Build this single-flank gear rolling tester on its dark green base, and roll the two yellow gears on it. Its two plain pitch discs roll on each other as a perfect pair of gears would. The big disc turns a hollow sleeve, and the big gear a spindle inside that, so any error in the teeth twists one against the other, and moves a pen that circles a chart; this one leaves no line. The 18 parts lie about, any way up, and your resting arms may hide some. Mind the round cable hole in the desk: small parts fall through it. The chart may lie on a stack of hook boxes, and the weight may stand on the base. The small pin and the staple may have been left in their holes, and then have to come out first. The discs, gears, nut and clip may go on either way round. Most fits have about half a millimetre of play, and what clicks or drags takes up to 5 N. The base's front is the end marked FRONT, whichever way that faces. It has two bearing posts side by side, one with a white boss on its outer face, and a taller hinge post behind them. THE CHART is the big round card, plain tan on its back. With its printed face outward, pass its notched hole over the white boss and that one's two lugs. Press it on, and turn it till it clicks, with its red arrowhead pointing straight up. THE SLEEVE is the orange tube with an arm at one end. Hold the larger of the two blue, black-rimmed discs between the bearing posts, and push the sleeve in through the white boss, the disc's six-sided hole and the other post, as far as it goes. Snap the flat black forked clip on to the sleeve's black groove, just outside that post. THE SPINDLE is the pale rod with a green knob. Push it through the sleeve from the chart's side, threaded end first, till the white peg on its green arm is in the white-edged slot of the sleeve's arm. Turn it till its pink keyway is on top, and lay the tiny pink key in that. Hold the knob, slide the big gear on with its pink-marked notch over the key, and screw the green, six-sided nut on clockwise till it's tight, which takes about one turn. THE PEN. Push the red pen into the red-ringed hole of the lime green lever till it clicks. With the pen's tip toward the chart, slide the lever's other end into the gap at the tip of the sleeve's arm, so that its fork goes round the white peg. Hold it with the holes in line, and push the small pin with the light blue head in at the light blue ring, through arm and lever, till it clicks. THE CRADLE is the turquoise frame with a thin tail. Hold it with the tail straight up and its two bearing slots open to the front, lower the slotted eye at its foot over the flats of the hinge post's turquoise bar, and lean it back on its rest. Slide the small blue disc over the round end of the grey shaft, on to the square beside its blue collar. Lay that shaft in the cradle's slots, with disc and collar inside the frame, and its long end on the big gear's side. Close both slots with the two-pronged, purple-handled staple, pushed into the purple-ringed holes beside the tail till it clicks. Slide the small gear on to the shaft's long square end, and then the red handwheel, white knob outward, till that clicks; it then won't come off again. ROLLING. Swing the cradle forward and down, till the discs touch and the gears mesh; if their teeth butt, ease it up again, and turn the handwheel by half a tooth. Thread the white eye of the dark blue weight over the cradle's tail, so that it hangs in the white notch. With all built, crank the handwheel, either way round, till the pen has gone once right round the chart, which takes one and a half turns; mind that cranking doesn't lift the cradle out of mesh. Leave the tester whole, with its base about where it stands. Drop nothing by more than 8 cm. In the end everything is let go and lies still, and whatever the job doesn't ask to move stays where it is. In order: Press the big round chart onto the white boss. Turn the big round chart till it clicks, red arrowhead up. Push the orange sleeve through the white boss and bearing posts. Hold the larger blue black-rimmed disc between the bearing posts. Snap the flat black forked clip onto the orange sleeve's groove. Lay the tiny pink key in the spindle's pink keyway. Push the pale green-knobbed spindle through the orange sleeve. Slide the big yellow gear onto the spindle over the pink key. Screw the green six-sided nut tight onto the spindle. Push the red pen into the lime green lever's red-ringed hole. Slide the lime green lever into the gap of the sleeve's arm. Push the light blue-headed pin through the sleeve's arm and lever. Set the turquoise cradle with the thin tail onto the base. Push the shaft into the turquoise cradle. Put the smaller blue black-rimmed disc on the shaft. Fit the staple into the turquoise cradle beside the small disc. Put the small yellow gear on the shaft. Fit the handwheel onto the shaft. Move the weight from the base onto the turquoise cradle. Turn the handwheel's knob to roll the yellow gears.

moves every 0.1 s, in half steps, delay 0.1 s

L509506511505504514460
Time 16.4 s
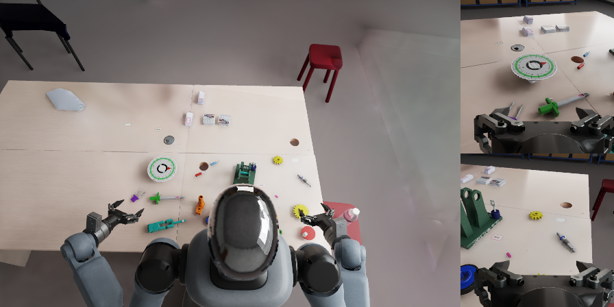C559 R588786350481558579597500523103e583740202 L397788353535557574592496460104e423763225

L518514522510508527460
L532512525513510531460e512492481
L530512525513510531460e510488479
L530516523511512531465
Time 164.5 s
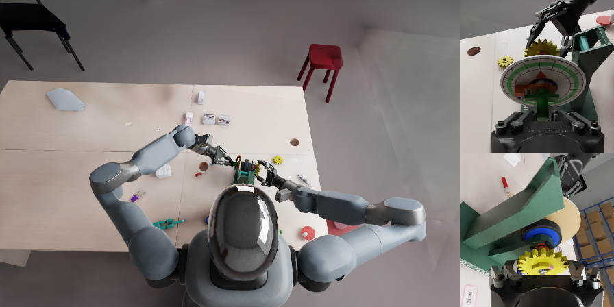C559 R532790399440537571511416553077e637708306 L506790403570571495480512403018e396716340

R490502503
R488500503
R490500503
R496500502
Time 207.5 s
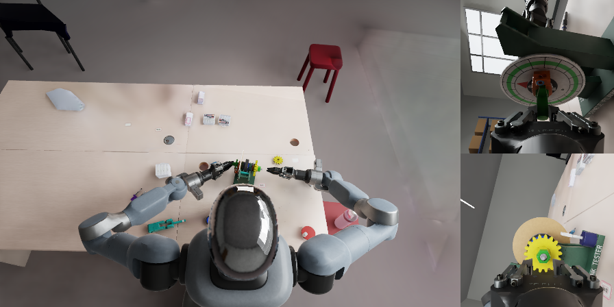C559 R545788394402501520505598520032e629728312 L506789405584513553495599485018e385745305

L500496502531500493490
Re499484516 L500496502533500491490
Re499484514 L500498502519498494490
hold
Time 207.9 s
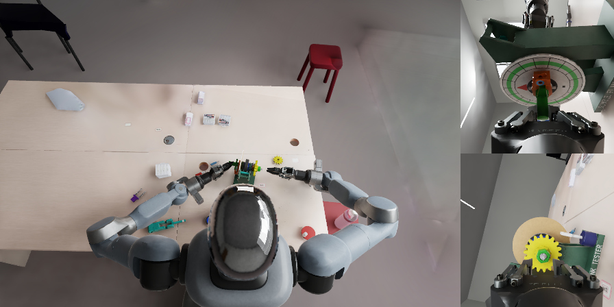C559 R545788394402501520505598519032e629726313 L506788405584497554500600507018e388751303

hold
hold
hold
hold
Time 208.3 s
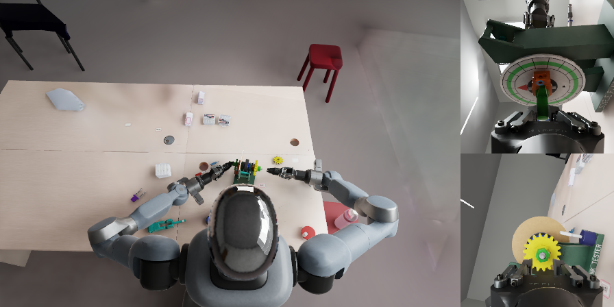C559 R545788394402502519505598519032e629726313 L506788404584496554500600508018e389751303

hold
hold
hold
hold
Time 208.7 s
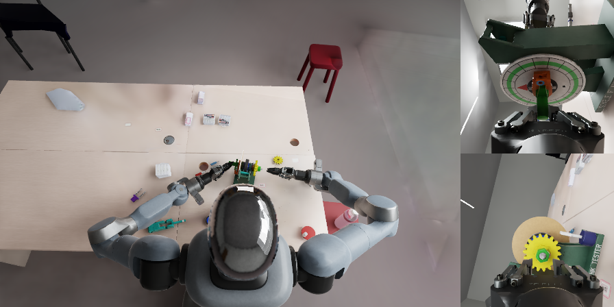C559 R545788394402501520505598519032e629726314 L506788405584496554500600508018e389751303

R490508477513496491500 L500498500500500500514
R480518456528494484500 L500498500500500500509
R475520443530492481500 L475500484500500500506
R471522441530490481500 L451508467
R471520441530490481500 L439512468488498501504
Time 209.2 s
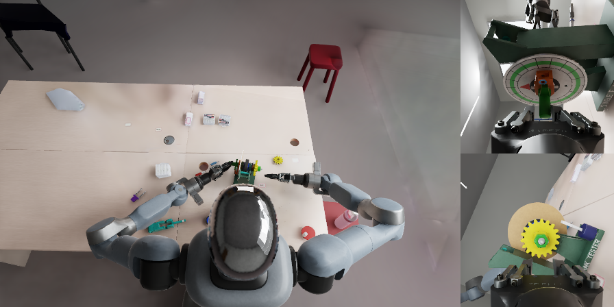C559 R542792387402510517515591538032e632723310 L504787403584495555501600508026e387750302

R473520441530490481500 L444518473478494498500
R473518441530490481500 L457518482470492497500
R473518443532492483500 L467524489464492497500
R471516443532492483500e518492461 L470516493466492495500
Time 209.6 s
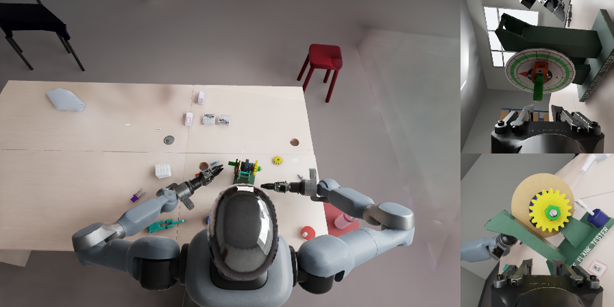C559 R537797376403521514525576560032e636719304 L493790400580503560503599490029e380743295

R474520439530492481500e516492459 L470520493466492497500
R471514443530492483500 L471522491464492497500
R471514443530490483500 L470518493464490497500e484480476
R471516441530490481500 L469518493466490497500e486482479
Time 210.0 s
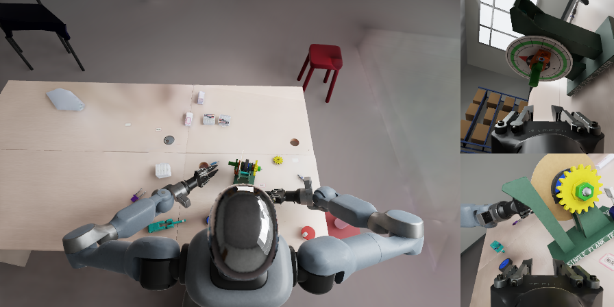C559 R533801365406532515531555577032e639717297 L486793400576516563509593466029e377738293

R472518439530492481500 L469518493466490497500
R470516439530492483500 L468522497466490497500
R470516439530490483500 L470518497466492497500
R472516439530490483500 L468518497466492497500
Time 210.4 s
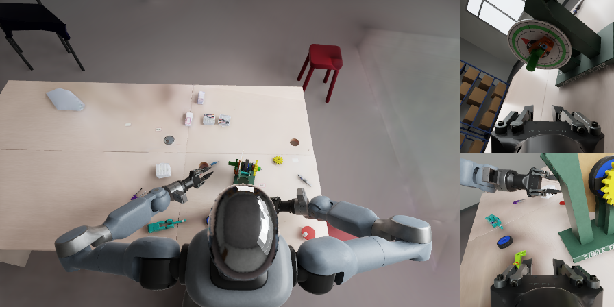C559 R529806356411541518533534588032e641714293 L481796400572528563515583446029e374734290

R473516441530492483500e507500470 L464516499466490497500
R472518439530492483500e505502470 L466518497464490497500
R471516441530492483500 L466516499466490497500
R481506464517496490500 L466516499466490497500
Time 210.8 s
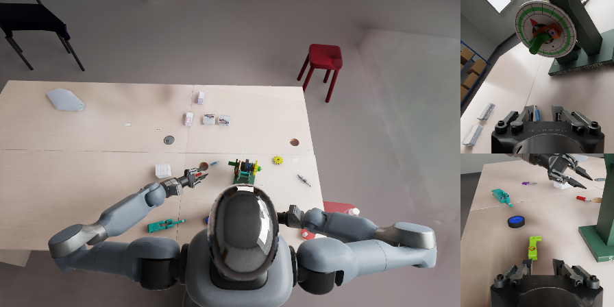C559 R523811344417550524529503596032e642714288 L473800400568543559524563426029e372729290

R492498483 L466518499466490497500e498496496
L462518500466490497500e500500498
L460522500466488497500
L462524500466488497500
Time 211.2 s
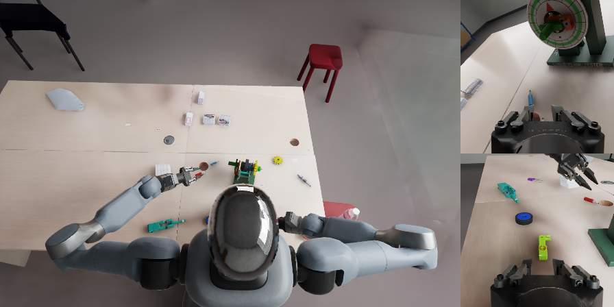C559 R521812340418551525528499596032e642714287 L468802399566553552531544416029e372728289

L462518502466490497500
L464516503468490497500
L467514505474490498500
L474514502480494498500
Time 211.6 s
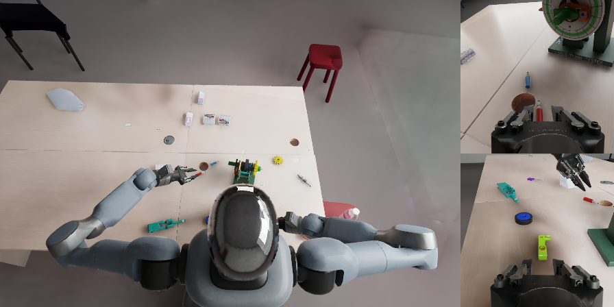C559 R522811340418551525528499596032e642713287 L461806399565564541539519410029e372728292

L482510500488496501500
L482510502490496501500
L486510499488496499500
L482510500488496499500
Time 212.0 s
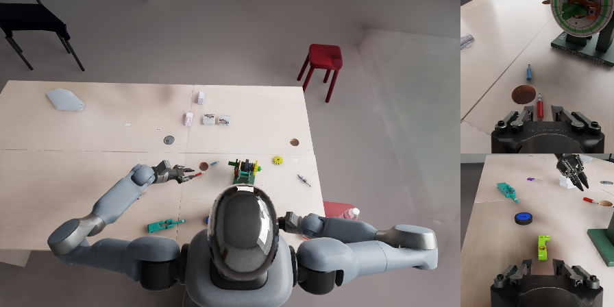C559 R522811340418551525528499596032e642713287 L458807399564567537542509410029e373729293

L484508501488496499500
L484510501488496499500
L484510501490496499500
L486508499494498501500
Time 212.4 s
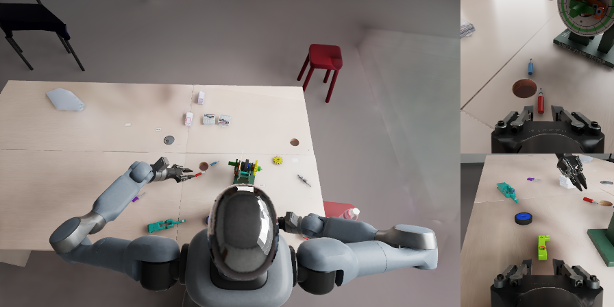C559 R522811340418551525528499596032e642713287 L456808399564569533545501411029e373730295

L492506497
L496504498e502508496
L496506498
L496506498
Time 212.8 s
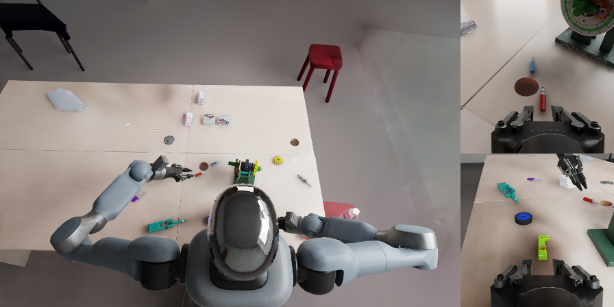C559 R522811340418551525528499596032e642713287 L456808400564570532545500411029e374730295

L496506498
L496502498
hold
hold
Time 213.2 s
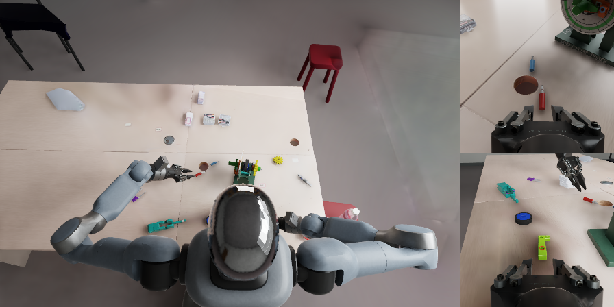C559 R522811340418551525528499596032e642713287 L455809399564570532545500411029e374730295

hold
hold
hold
R486508503 L512512505
R475516506500498500500 L519522508498502500500
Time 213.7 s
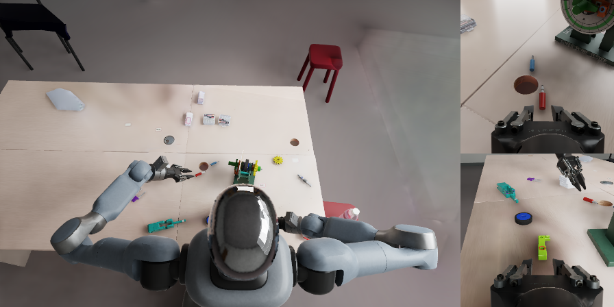C559 R521812341418551525529498596032e642714287 L455809400563570532545500411029e374731295

R471516505 L521524508
R483516508 L513518509
R485512507 L509514507500502502500
R487510505 L510512505
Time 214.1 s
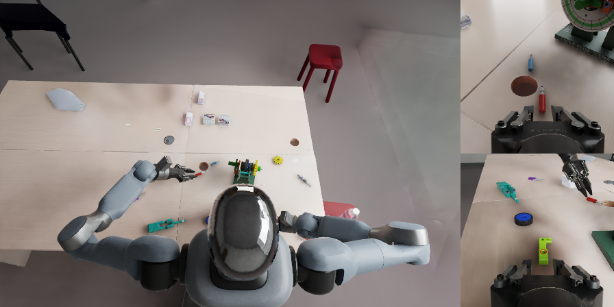C559 R516814342417551524527498596032e640718291 L459813401564571531544499410029e376735298

R492508503 L508508505
R492508503 L506510503
R492510503 L506510503
R490508503 L508510503
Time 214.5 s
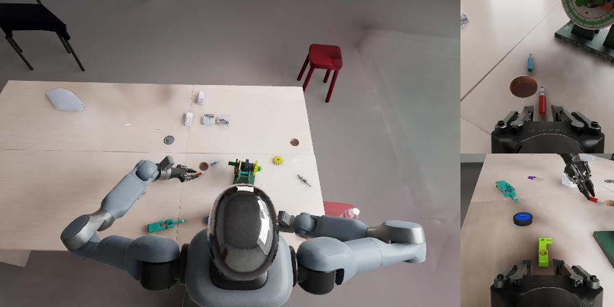C559 R514815342417551524527498596032e639720292 L460815402564571530543499410029e378736299

R492508503 L508508503
R496506502500498500469 L504504502500500500471
R500504502500498500469 L502502502500500500471
R500502502500500500480 L500502502500500500481
